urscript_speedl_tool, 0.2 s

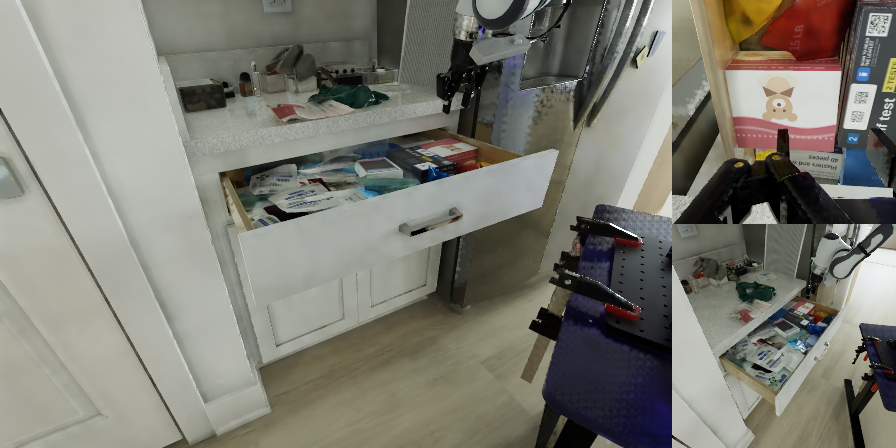R 305 189 893, 0 96 27, -91 11 -39, 57. Camera 194, -3 51 86, 100 6 0

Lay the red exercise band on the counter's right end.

speedl(in_tool([0.122, -0.009, 0.080, -0.10, 0.24, 0.39]), a=5)
rq_move(90)
